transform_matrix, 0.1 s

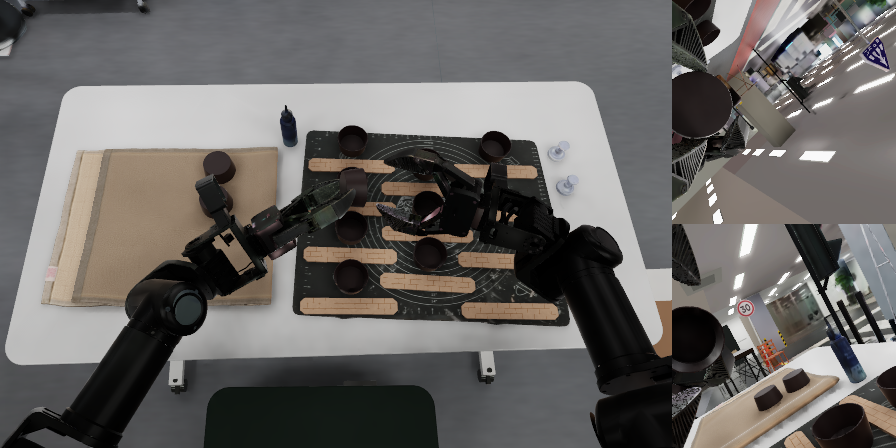R 496 -86 182, 34 93 -11, -47 7 -88, 84. L 484 -44 189, 46 -87 18, -65 -20 73, 58. Camera 152 -1 854, 38 -3 -93, -2 -100 2
right matrix: 0.810 -0.475 0.344 0.496 -0.352 0.074 0.933 -0.086 -0.469 -0.877 -0.107 0.182; gripper: 0.084
left matrix: 0.602 -0.650 0.464 0.484 0.457 -0.195 -0.867 -0.044 0.655 0.734 0.180 0.189; gripper: 0.058

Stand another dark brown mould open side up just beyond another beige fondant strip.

right matrix: 0.810 -0.476 0.341 0.494 -0.344 0.086 0.935 -0.085 -0.475 -0.875 -0.094 0.183
left matrix: 0.602 -0.648 0.467 0.486 0.465 -0.191 -0.865 -0.044 0.649 0.737 0.187 0.191; gripper: 0.048
